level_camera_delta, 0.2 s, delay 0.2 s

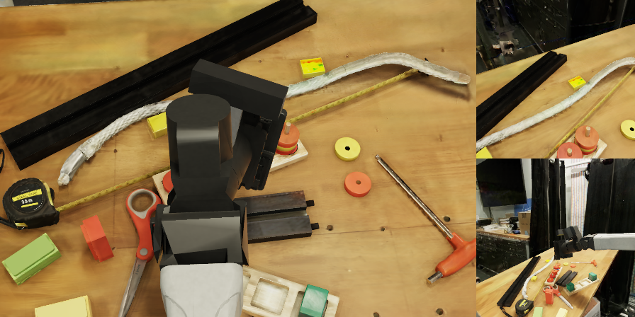R 1 648 427, 25 40 88, 94 9 -32, 48. Camera 777, 0 85 53, 100 0 0

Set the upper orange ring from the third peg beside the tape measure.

R495531491493508501501
